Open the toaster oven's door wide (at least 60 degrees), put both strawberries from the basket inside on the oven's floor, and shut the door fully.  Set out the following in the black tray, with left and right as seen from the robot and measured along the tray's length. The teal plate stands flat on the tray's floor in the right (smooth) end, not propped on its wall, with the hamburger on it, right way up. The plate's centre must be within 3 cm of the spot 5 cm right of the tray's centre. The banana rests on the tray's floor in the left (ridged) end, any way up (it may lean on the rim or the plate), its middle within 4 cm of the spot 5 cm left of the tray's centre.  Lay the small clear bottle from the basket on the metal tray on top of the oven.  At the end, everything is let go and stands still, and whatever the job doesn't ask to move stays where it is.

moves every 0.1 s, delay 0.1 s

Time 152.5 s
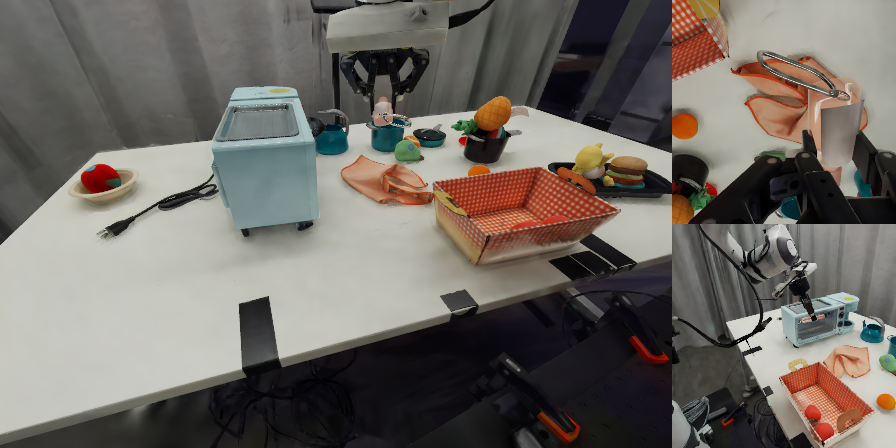C538 R518536380513593535402506520033e588432277

R460499518
R459499518500500501490
R458498520
R453496521500500501490
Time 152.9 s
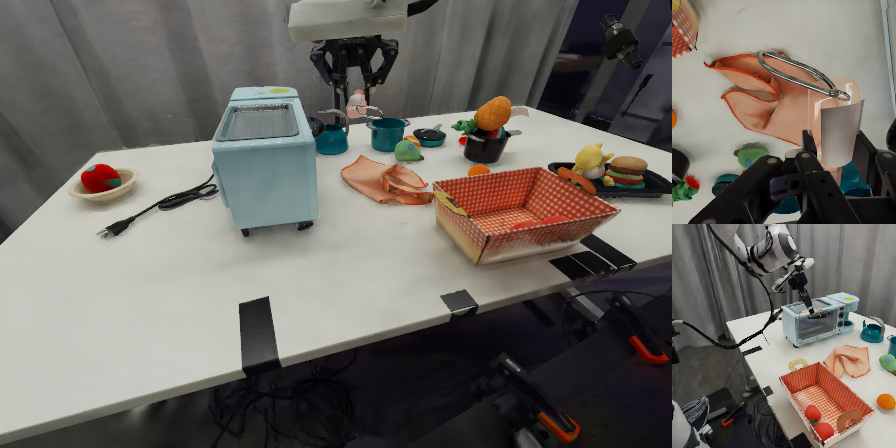C538 R506533382512593535402506518033e585435284

R460498520
R458499520501500501490
R456500521501500501490
R452499522501499501490
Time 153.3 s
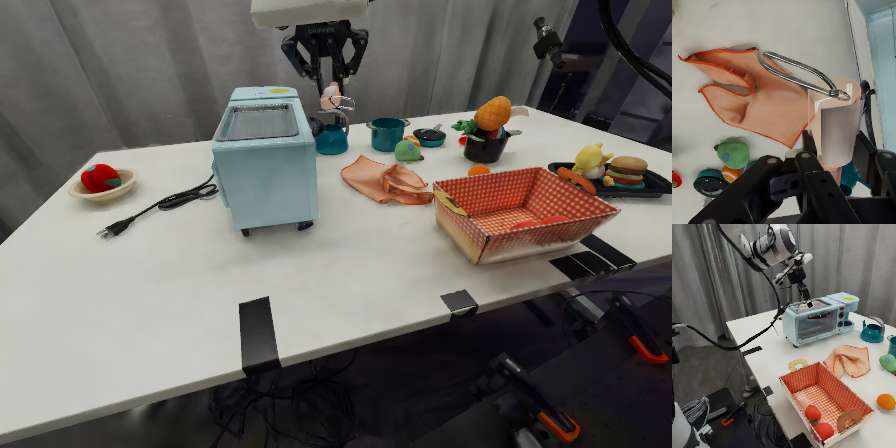C538 R495530384511593536401506516032e581439291

R459501520
R457503522501500501490
R456505523501500501490
R451505524501500501490
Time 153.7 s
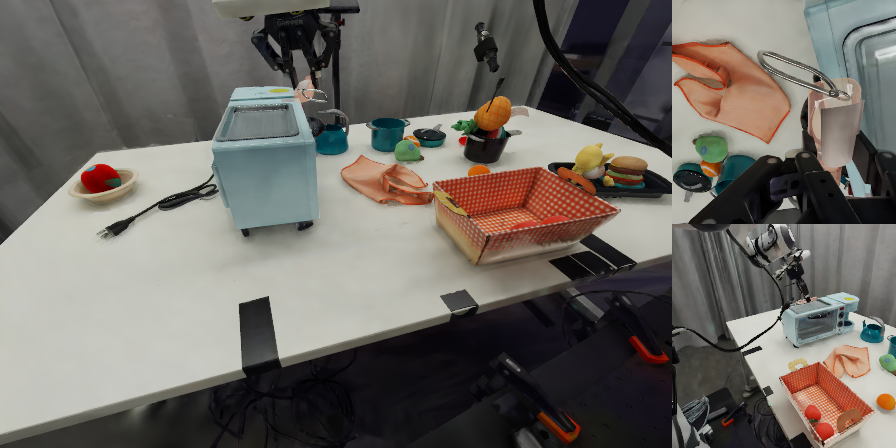C538 R483527386510593536401506513032e575444297

R458507523
R457512524501500501490
R457517526
R455519527502500500490
